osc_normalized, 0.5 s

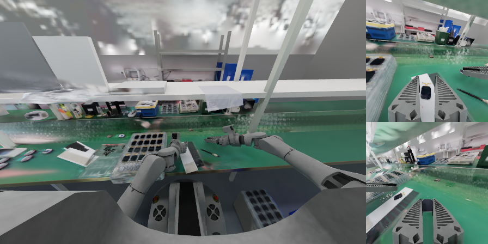R 381 -175 57, 56 69 -46, 70 -69 -17, 33. L 334 24 68, 84 -20 -51, -14 -98 15, 50. Base. Camera -239 23 594, 86 -1 -52, -1 -100 -1

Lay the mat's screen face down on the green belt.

[0.139, 0.173, 0.171, 0.472, 0.226, -0.221, 0.55, 0.132, 0.016, 0.177, -0.519, 0.046, 0.033, 0.15, 0.000, 0.000, 0.000]
